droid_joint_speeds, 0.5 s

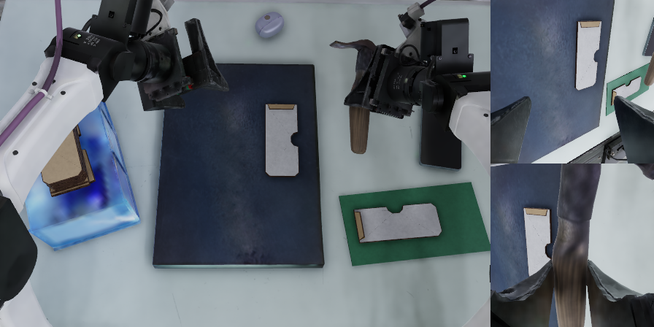R joints 6 105 78 -25 -22 21, 440 -185 124, 54 42 -73, 2 -87 -49, 31. L joints -18 110 96 -41 20 -34, 421 85 176, 41 -50 -76, 3 -82 56, 84. Camera -4 2 880, 39 1 -92, 2 -100 0

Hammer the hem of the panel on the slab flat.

[0.11, 0.36, 0.48, -0.47, 0.50, -0.38, 0.79, 0.00, 0.00, 0.00, 0.00, 0.00, 0.00, 0.01]
